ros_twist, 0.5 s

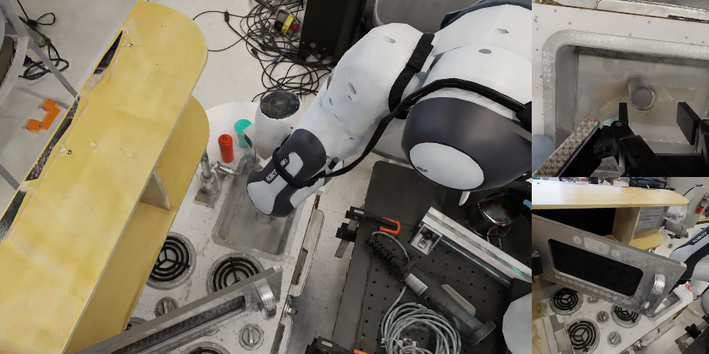R 537 -164 115, -3 1 -100, -16 99 1, 50. Camera 397 305 1090, 16 -46 -88, -94 -34 0

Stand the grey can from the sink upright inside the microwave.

twist: {linear: {x: 0.001, y: 0.000, z: -0.001}, angular: {x: -0.01, y: 0.01, z: 0.00}}
gripper: {position: 0.050}
